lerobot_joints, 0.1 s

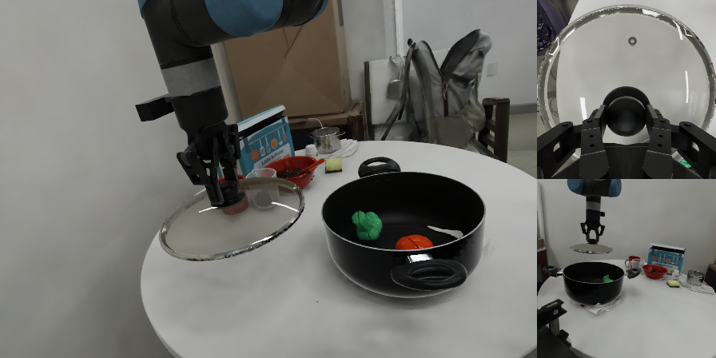R joints -175 -59 97 -128 -90 -14, 616 189 201, 0 0 -100, 32 -95 0, 42. Camera 206 454 405, 69 -61 -40, -71 -67 -21
{"j1.pos": -175.1, "j2.pos": -58.8, "j3.pos": 96.6, "j4.pos": -127.7, "j5.pos": -89.8, "j6.pos": -13.9, "grip.pos": 49}

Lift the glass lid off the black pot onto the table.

{"j1.pos": -175.1, "j2.pos": -58.5, "j3.pos": 96.7, "j4.pos": -128.1, "j5.pos": -89.8, "j6.pos": -13.9, "grip.pos": 1}
